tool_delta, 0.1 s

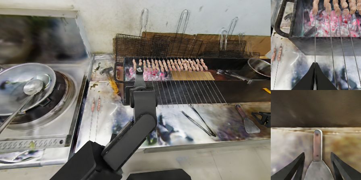R 790 577 247, -6 64 77, 100 0 8, 50. L 35 400 264, -4 73 68, 100 -1 7, 2. Camera 667, 6 83 56, 100 -7 0

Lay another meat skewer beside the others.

R500500500500500500501 L514497488501504501498
